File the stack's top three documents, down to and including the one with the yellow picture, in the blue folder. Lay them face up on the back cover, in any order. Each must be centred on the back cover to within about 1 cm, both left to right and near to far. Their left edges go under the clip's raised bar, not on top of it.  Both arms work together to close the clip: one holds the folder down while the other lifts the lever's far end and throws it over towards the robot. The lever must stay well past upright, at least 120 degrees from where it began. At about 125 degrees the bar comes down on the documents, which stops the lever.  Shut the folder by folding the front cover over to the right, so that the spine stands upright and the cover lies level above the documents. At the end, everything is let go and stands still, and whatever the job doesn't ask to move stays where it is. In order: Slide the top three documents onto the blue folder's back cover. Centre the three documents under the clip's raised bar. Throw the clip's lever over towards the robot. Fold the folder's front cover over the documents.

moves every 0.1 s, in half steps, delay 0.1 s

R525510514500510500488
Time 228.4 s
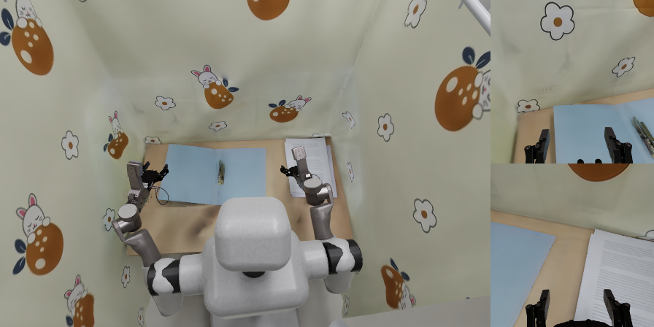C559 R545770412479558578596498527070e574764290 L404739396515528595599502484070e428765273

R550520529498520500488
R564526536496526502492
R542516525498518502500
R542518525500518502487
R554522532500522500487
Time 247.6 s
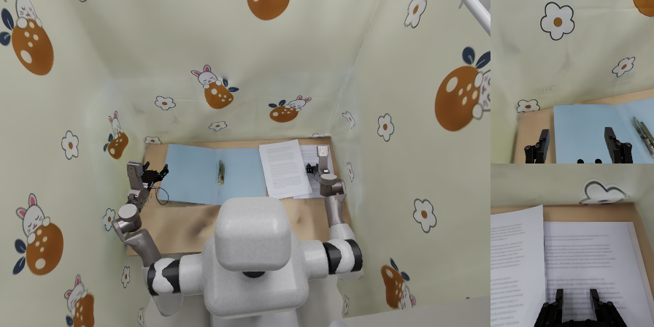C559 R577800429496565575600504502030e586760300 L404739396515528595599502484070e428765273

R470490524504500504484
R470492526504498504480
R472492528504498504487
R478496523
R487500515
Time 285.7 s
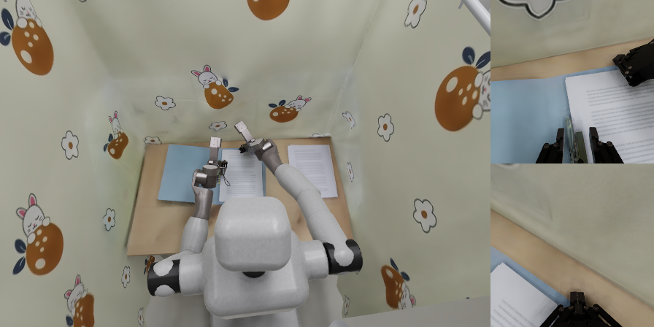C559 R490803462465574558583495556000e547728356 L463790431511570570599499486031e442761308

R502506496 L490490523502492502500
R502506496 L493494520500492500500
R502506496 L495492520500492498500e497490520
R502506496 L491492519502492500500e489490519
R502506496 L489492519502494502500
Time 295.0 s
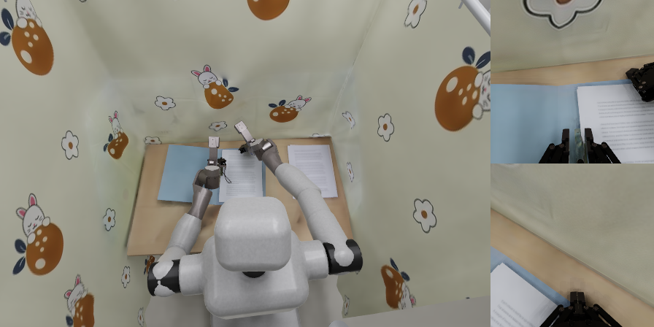C559 R489803462465574558583495556000e548727357 L460789434504566575600501494019e431759311

R502504498
R502504498
R502504498 L502514504498500498500
R504504498 L501526510496500500500
R504504498 L499530510494498500500
R502504498 L501516508
R502504498 L502512506e491492511
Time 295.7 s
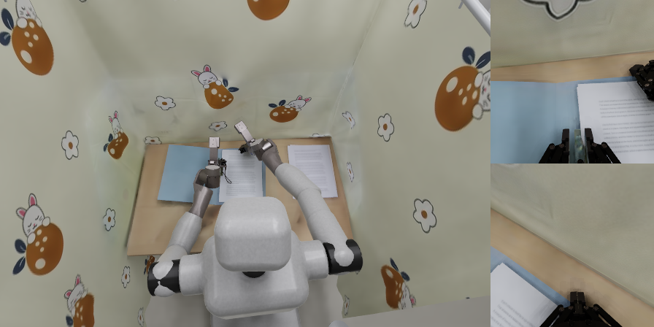C559 R489803462465574558583495556000e548727357 L460793435504568573600500495019e431758312

R502504498 L501512508498500500500e487490513
R502504498 L493514508
R502504498 L495512508498500502500
R504504498 L496516506
R504504498 L498514506498498502500
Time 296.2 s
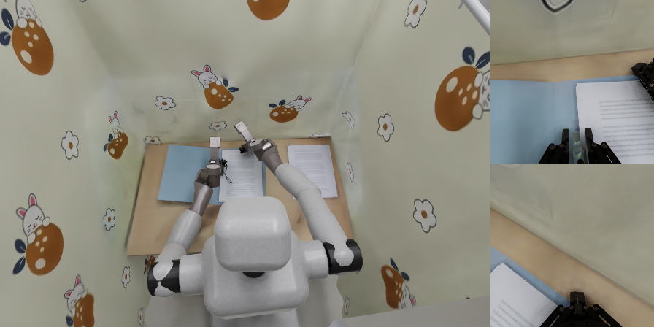C559 R489803462465574558583495556000e548727357 L461797436505569572600499495019e430757314

R502504498 L498510504
R502504498 L502502504e493494510
R502504498 Le492494507
R502504498 L494500502
R502504498 L494500502
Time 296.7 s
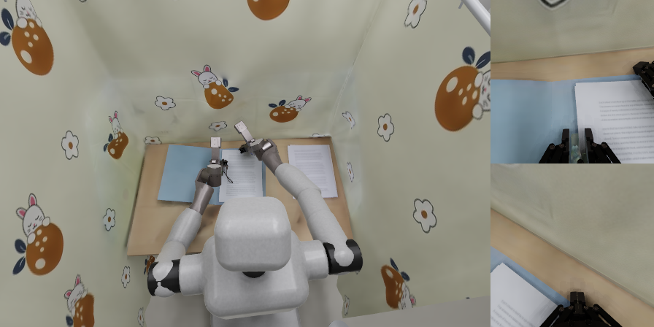C559 R489803462465574558583495556000e548727357 L461798437504570572600499495019e429756316

R504504498 L496500502
R504504498
R502504498
R502504498
R502504498
R502504498
R502504498
R504504498
R504504498
R502504498 L500500500500500500486
R502504498 L500500500500500500486
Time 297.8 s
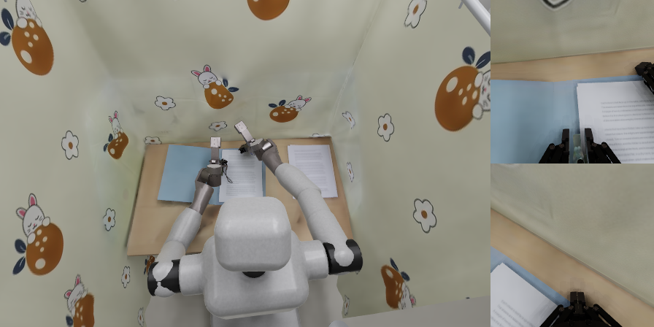C559 R489803462465574558583495556000e548727357 L461798437503570572600500495016e429756316

R502504498 L500500500500500500492
R502504498
R504504498
R504504498
R502504498
R502504498
R502504498
R502504498
R502504498
R504504498
R504504498
R502504498
R502504498
R502504498
R502504498
R502504498
R504504498
R504504498
R502504498 L498480494502502500500
R502504498 L499458490506502498500
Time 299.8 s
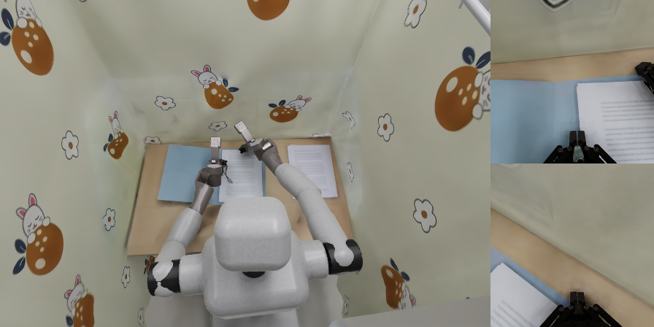C559 R489803462465574558583495556000e548727357 L461798437503570572600500495001e429756316

R502504498 L501448480510502499500
R502504498 L502452472510502499500
R502504498 L500460462508502499500
R504504498 L499462458508502499500
R504504498 L499472452510502499500
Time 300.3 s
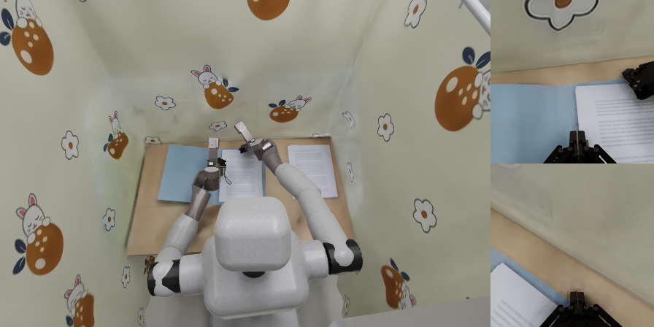C559 R489803462465574558583495556000e548727357 L460786431505564577600500494001e426758309

R502504498 L499480448510502499500
R502504498 L499492446508502499500
R502504498 L501496450506502498500
R502504498 L500502468
R502504498 L502504474504500500500
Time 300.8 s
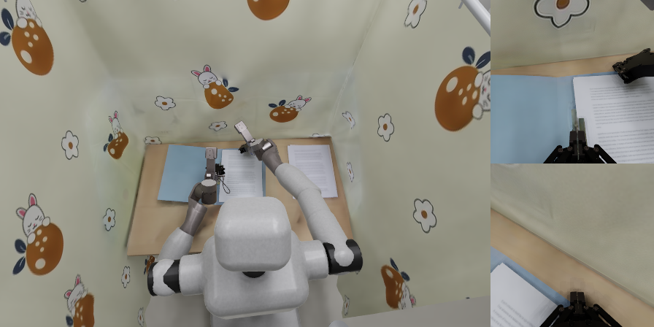C559 R489803462465574558583495556000e548727357 L460782420507558581600500492001e421761298

R504504498 L500504472
R504504498 L503508478
R502504498 L501508482502502500500e485498483
R502504498 L501506482e483496481
R502504498 L501510478502502500500
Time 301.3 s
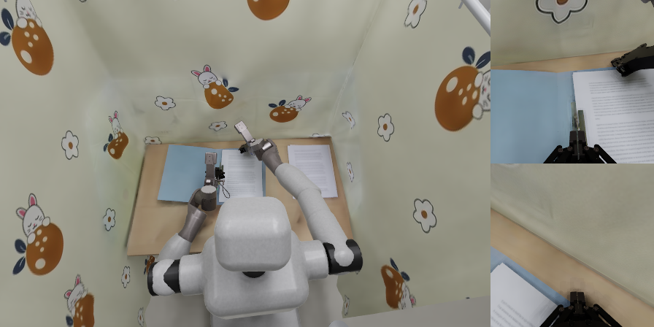C559 R489803462465574558583495556000e548727357 L460783416507556583600500492001e419761293

R502504498 L503506486
R502504498 L503508486
R504504498 L503506486502500500500
R504504498 L503508484504502498500
R502504498 L503510484
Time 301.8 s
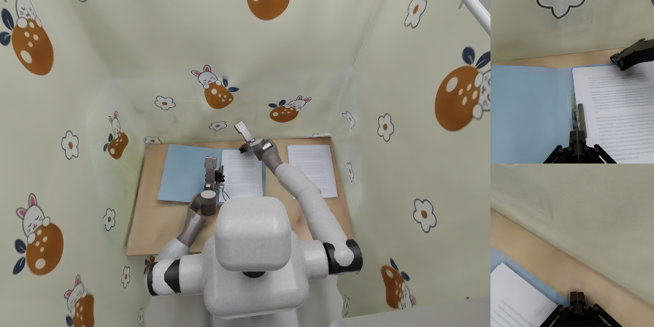C559 R489803462465574558583495556000e548727357 L460784412507554584600500492001e416761289

R502504498 L503508488
R502504498 L505506492
R502504498 L504504496
R502504498 L502502496
R504504498 L502502496
R504504498 L502502496
R502504498 L502502498
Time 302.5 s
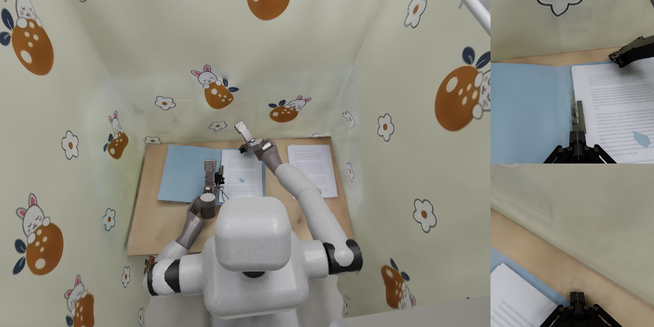C559 R489803462465574558583495556000e548727357 L460785411508553584600500491001e415761287

R502504498
R502504498
R502504498
R502504498
R504504498
R504504498
R502486498 L496476496
R502466500 L492450493
R508442493504508506535 L473452488504496500500
R513424485509516513535 L455468481508494501500
R509442485509512513528 L461490481504494500500
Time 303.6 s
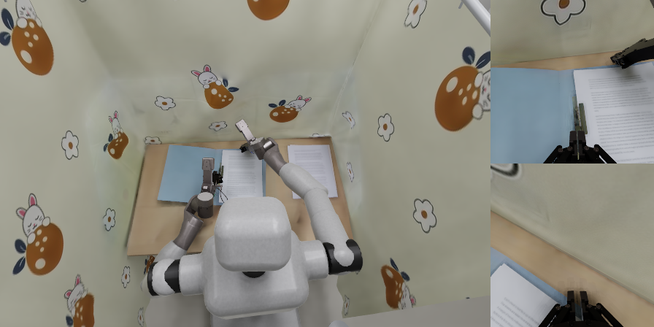C559 R491799461468575558584494554007e554728357 L459779409508553584600500491001e415761286

R509448485507512512540 L463494480504494500496
R511446483507514512537 L463492478504496500500
R511444485507514512525 L459496477504496500500
R507460490505508508508 L473496486e492494473
R500476498504504504500 L477496486e496496476
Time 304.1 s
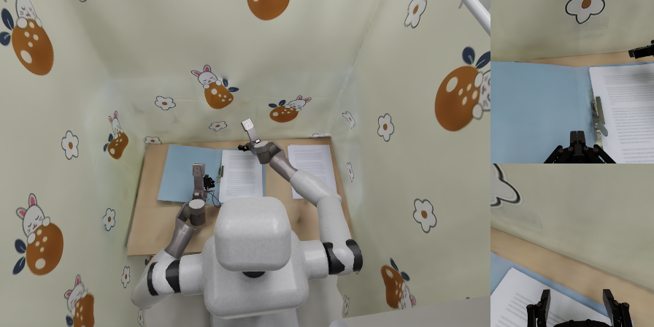C559 R495787455470568566591499542069e568735352 L449778403504550586600500495000e408758278

R500484504 L479494489502496500500
R498486506 L477494488
R498484506 L481496491
R498484506 L482496493502498500500
R496484506 L484496495
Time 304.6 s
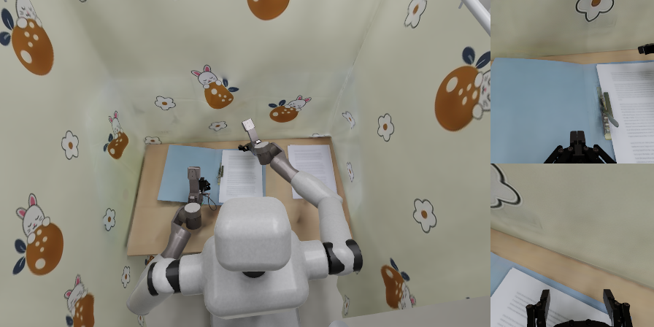C559 R496786454470568567591500541070e569736351 L444778400503549587600500497000e407756273

R500490506 L486496493502498500500
R500492504 L484494493
R500494502 L490496495
R500496502 L494496500
L498496502
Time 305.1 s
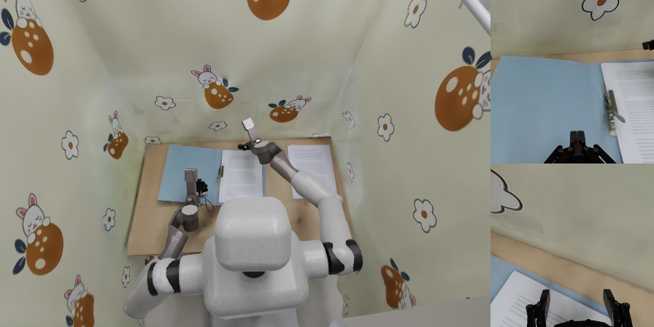C559 R495785455470567568591500541070e569736351 L442778398502549587600501497000e405755270

L498494502
L498494502
L498496502
hold
hold
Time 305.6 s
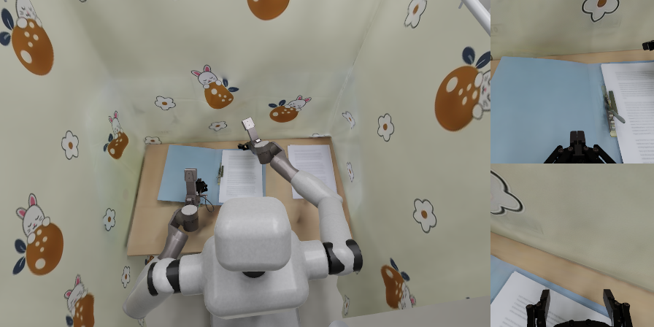C559 R495784455470567568591500541070e569736351 L441777398502549587600500498000e405755270

R492502493500498502500e500506496
R476502474500492506500e501520486
R453500447499486510500e502538468
R443496424499482516500e503556450
R449486415499482520500e502568434
R475476414501486520500e503574416
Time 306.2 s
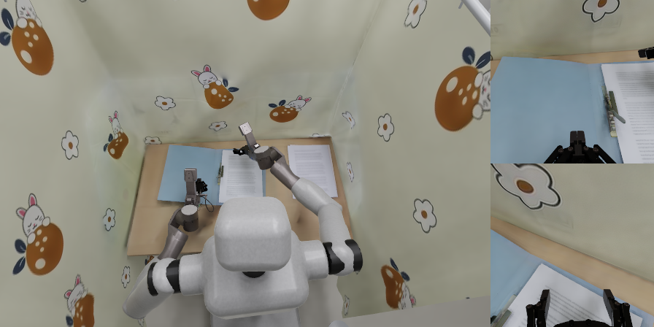C559 R487782445458564565586507550070e570744344 L441777398502549587600500498000e405755270

R511466421505494518500e504574400
R555464429505502514500e507570388
R596470436505510508500e510560378
R636476443506520502500e510550372
R662488442504526494500e510538372
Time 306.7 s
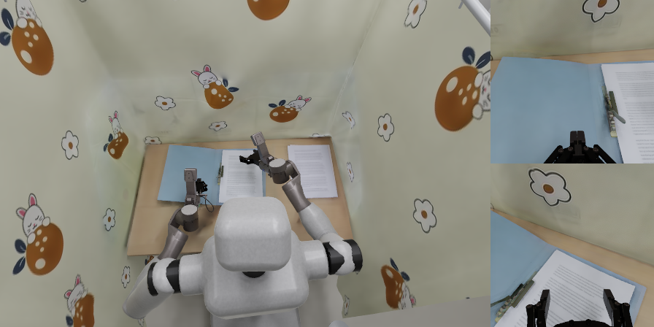C559 R496774430451555567584512552070e571759322 L441777398502549587600500498000e405755270

R672492439503528490500e510524378
R666496437501528486500e511514390
R648498439499526486500e508504408
R614498449497520488500e505500430
R568500466499512492500e503498458
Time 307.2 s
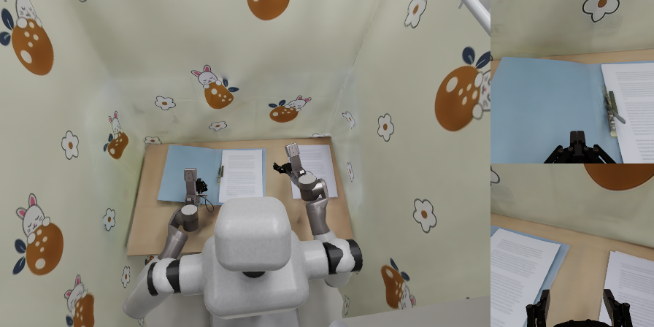C559 R536771417473557578595501532070e574764295 L441777398502549587600500498000e405755270

R525500484500506496500e501500480
R503502492
R496500498
R494502498
R496502498
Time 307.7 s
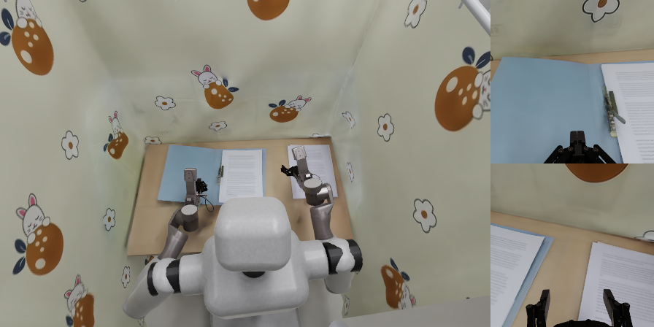C559 R545770412480558579597498526070e575764289 L441777398502549587600500498000e405755270

R496502498
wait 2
L498498502502498498500e504502496
L492494507506498494500e511506489
L483492511509498491500e522508477
L465494510511496487500e532512468
L449492509513494487500e541512459
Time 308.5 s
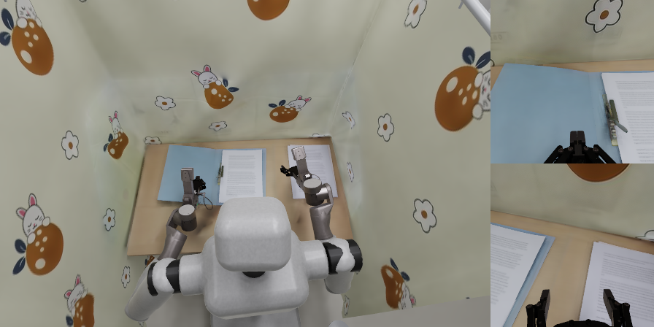C559 R545770412480558579596498526070e574764289 L440775400503544590600497498000e407756269

L430498499513494489500e547510451
L417504489513494491500e554508445
L402516472510492497500e558502440
L397528453508492501500e560498438
L396540435502494504500e560492438
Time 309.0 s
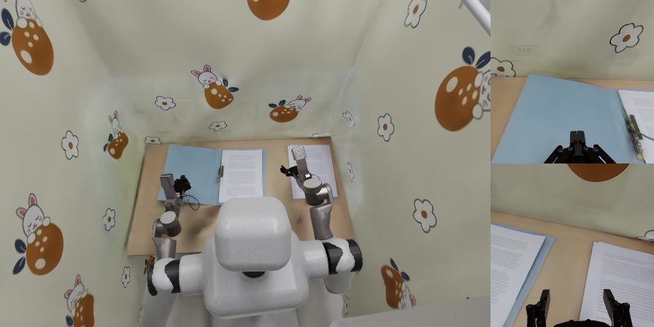C559 R545770412480558579596498526070e574764289 L424771400504531595599489499000e419758257

L399552419495496508500e558488442
L408556410493498510500e554484445
L422558407489498509500e549482451
L438556412487498509500e543482461
L455544427490498507500e532486470
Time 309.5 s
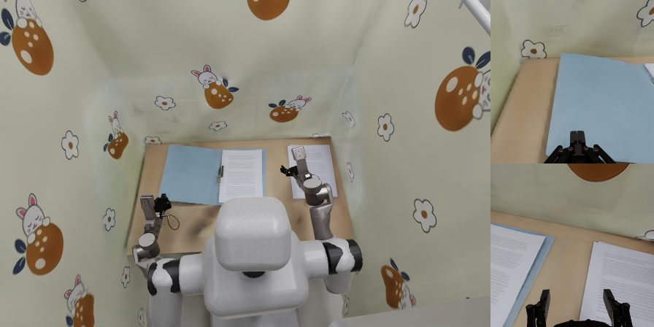C559 R545770412480558579596498526070e574764289 L401782380501533594600498499000e432755243

L473532452492498503500e519490481
L489518477e508496493
L499508492
L500506496
L500506496
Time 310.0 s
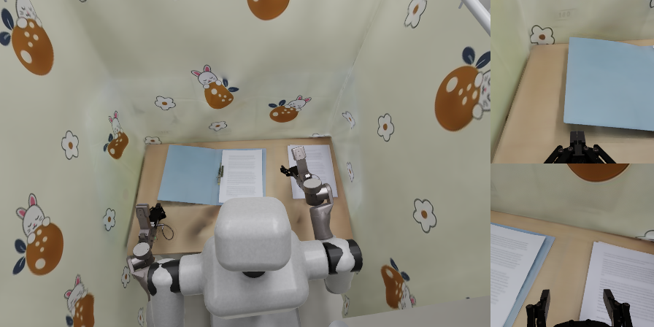C559 R545770412480558579596498526070e574764289 L396786373500536593600500500000e436753240

L500506496
L500506496
L500506496
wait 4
L498528506
L493558510500502500500
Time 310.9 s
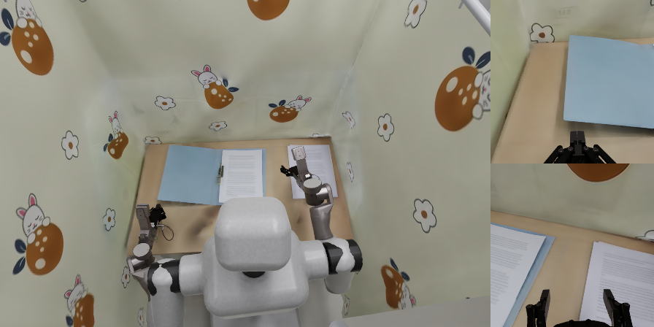C559 R545770412480558579596498526070e574764289 L396788372500537593600500500000e436754240

L497556512
L499544522
L498538534500502500500e474514530
L499526546e470516536
L501510550
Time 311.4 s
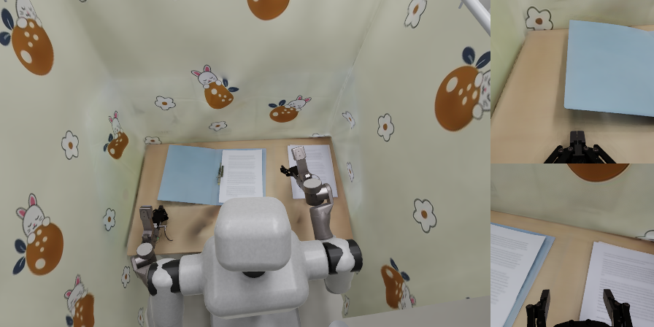C559 R545770412480558579596498526070e574764289 L395800377501538593600500499000e433756245

L505496552
L505492552504502500500
L508462537516506499500
L511434521526508500500
L520414507528510500500
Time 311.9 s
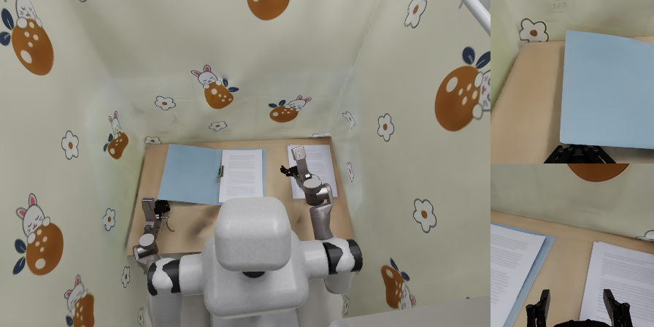C559 R545770412480558579596498526070e574764289 L396797387504531595600500496000e430759252

L530402504528514498500
L542396503530516498500
L548398501530518498500
L564404500520526497500
L572406501512532499500
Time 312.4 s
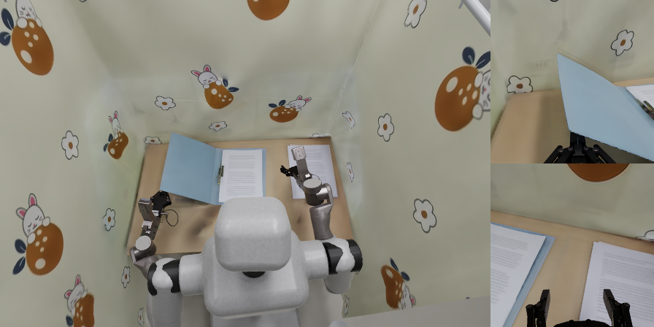C559 R545770412480558579596498526070e574764289 L404776388516508598599500484000e431758249

L582410501510536499500
L590418502510536499500
L586444502506532500500
L582462503502530502500
L578472503498528504500
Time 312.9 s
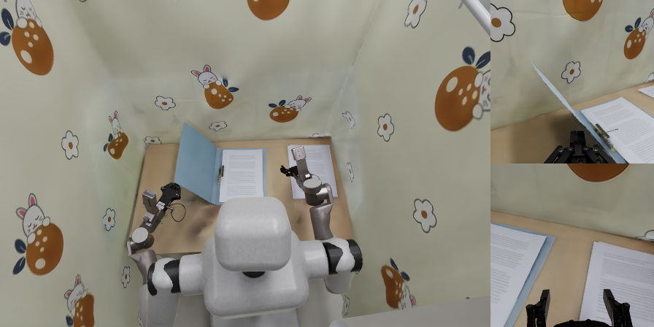C559 R545770412480558579596498526070e574764289 L424757387543500590590500457000e424757250

L550478503500518502500
L552482501500516502500
L566486500498520502500
L582482499498526504500
L556486502500518502500
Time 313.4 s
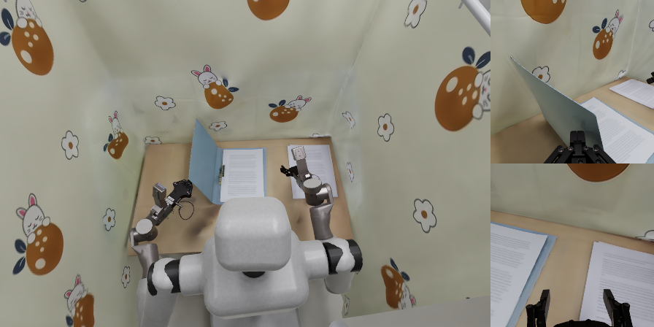C559 R545770412480558579596498526070e574764289 L441753388561504579580500439000e419757254

L556488502500518502500
L568494500498522504500
L580494501498526504500
L552494501500516502500
L550504501496512506500
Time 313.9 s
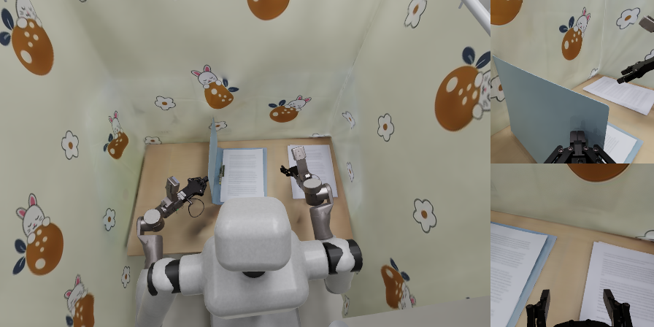C559 R545770412480558579596498526070e574764289 L457752388573507568568500427000e415758261

L562516502491512511500
L576514503493512512500
L552504501497508508500
L552508499495510508500
L562518502493510510500
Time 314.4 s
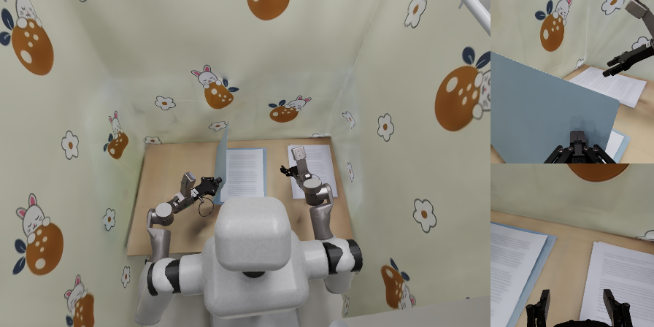C559 R545770412480558579596498526070e574764289 L469756388577516561562500422000e414759265

L574522503493512512500
L552512501495510508500
L544522503493506510500
L548540503489504515500
L556544502489506515500
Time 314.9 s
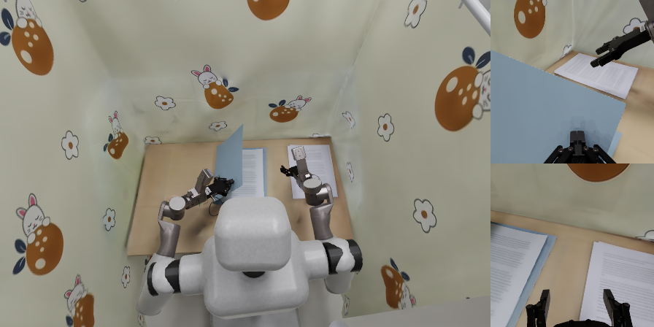C559 R545770412480558579596498526070e574764289 L482762388579527554556500417000e413760273

L550548503491504515500
L542558505489502519500
L538556502487500517500
L532556502489500517500
L524560502489502517500
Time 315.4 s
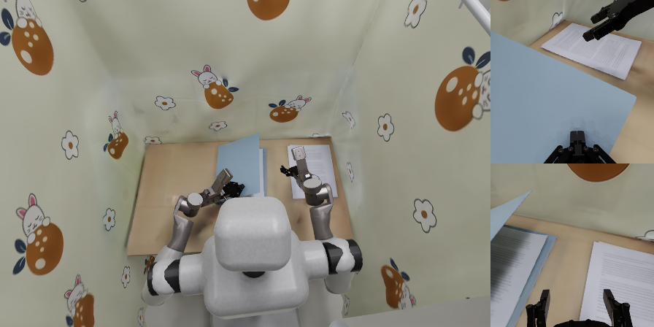C559 R545770412480558579596498526070e574764289 L492776389575545549555500416000e416761280

L518552503491502513500
L510542505493500512500
L504538502493500510500
L502532502495500510500
L502526504495500508500
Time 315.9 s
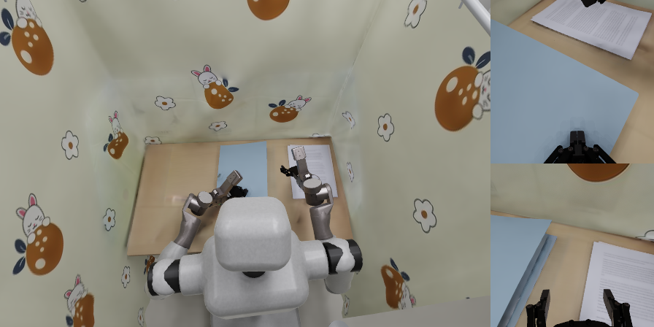C559 R545770412480558579596498526070e574764289 L496789389569558544555499416000e417762285

L504518502
L502514502
L500514502
L500514500
L500516500
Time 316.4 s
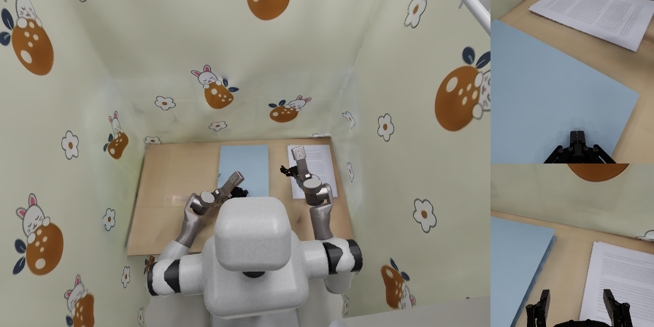C559 R545770412480558579596498526070e574764289 L496794390567561543555500416000e418762287

L502516498
L502514498
L502508498
hold
hold
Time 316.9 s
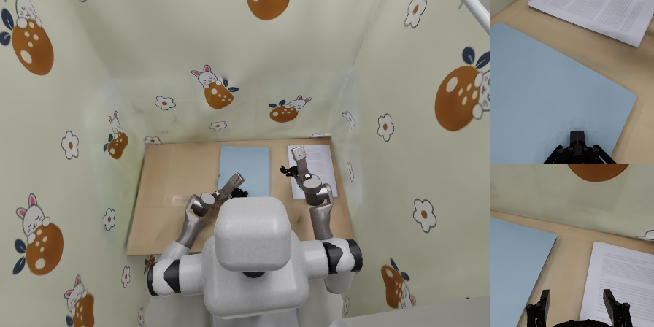C559 R545770412480558579596498526070e574764289 L496797389567561543555499416000e418762286

hold
L498462500
L496424500
L466410504506492496514
L434424504510484495511
L418456499508482495523
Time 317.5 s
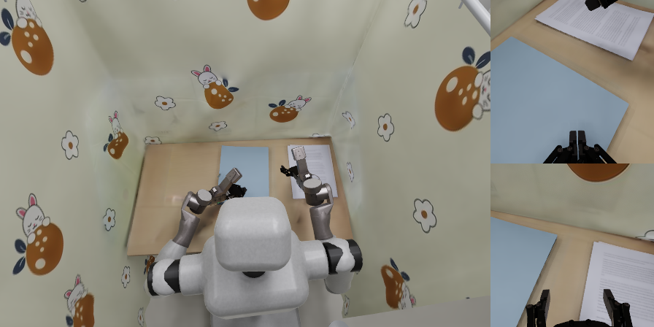C559 R545770412480558579596498526070e574764289 L494786389567560545556499417001e417761286

L422470497508484493516
L422478497508482493510
L446488497504488496500
L448486495504488496516
L438478496506486494516
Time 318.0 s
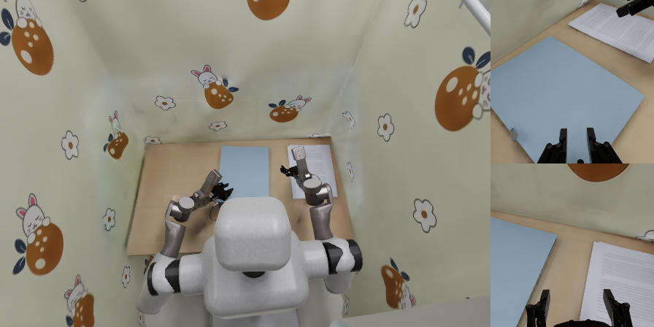C559 R545770412480558579596498526070e574764289 L475778389562552558568501426027e413760273

L424478497508484495510
L448484499506488496500
L448484497504488496516
L438478496506486494516
L428478497508484495510
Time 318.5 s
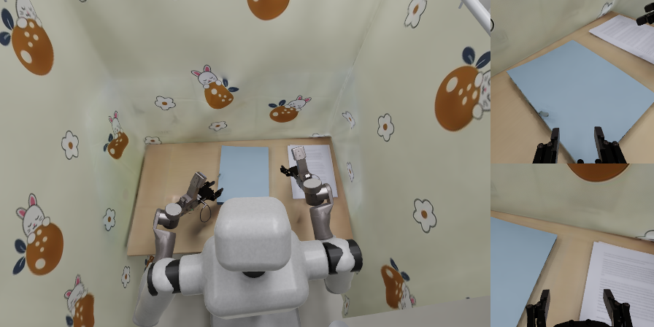C559 R545770412480558579596498526070e574764289 L463774388558547566575501433044e413758264

L448484497504488496500
L458486497504490496515
L462484498504492496515
L462488498504492496510
L470488498504494496500
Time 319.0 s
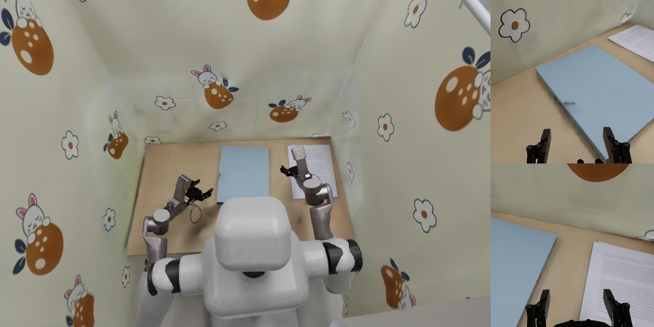C559 R545770412480558579596498526070e574764289 L450770387553541574581501442067e414756257

L478490499502494498500
L482492499
L484492499502496498500
L484492499
L486494499502496498500
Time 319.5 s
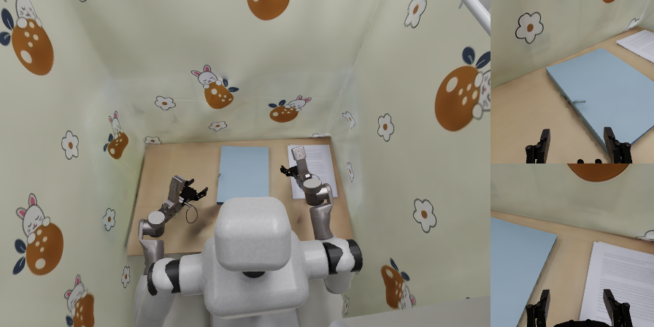C559 R545770412480558579596498526070e574764289 L444768387550538578584500446068e415756255

L484494499
L490496499
L494496500
hold
hold
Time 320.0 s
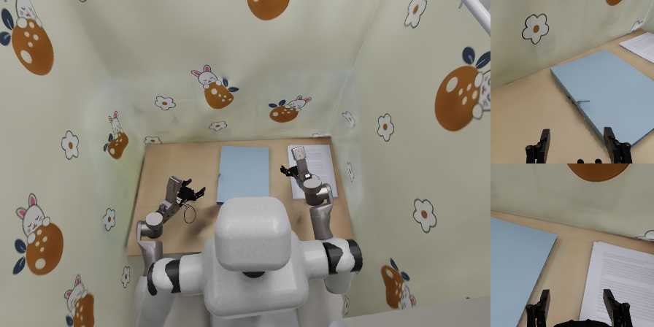C559 R545770412480558579596498526070e574764289 L442767387549537579585500447068e416756254

hold
hold
hold
hold
hold
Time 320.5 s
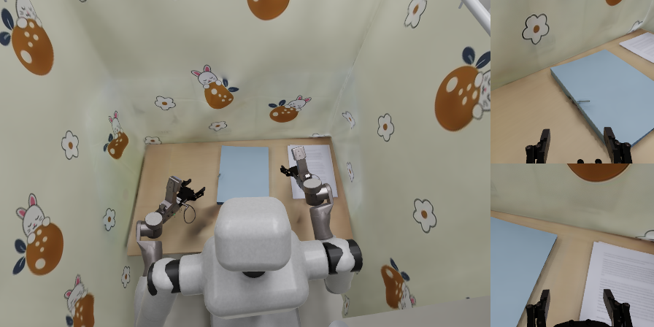C559 R545770412480558579596498526070e574764289 L441767387549537579585500447068e416756254

hold
hold
hold
hold
hold
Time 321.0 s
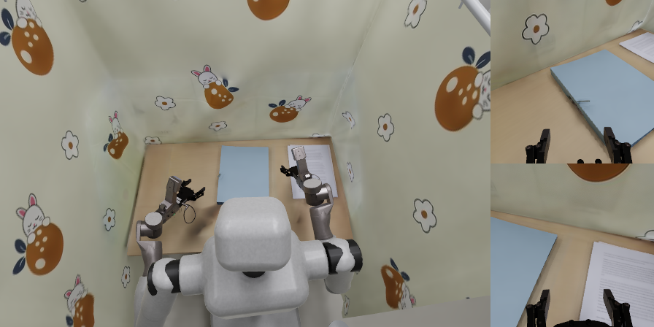C559 R545770412480558579596498526070e574764289 L441767387549537579585500447068e416756254

done
